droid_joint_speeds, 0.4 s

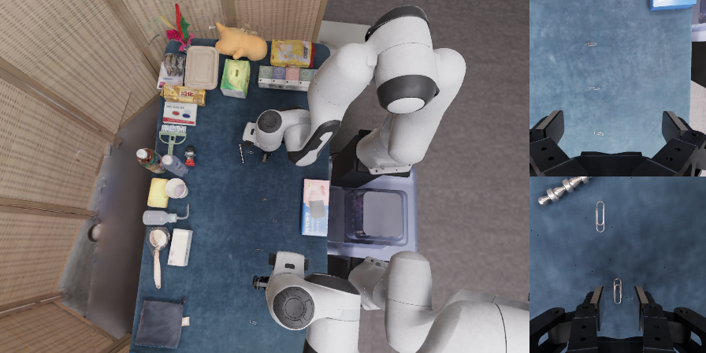R joints -10 14 15 -152 -14 165 -17, 416 -201 37, 0 -1 -100, -18 -98 1, 27. L joints -1 -41 -1 -153 1 113 46, 338 245 326, 3 2 -100, -100 3 -3, 85. Camera 394 123 1225, 2 -18 -98, -99 -11 0

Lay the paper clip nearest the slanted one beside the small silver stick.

[0.01, 0.01, -0.01, 0.00, 0.00, 0.00, 0.00, 0.69, 0.00, 0.00, 0.00, 0.00, 0.00, 0.00, 0.00, 0.00]
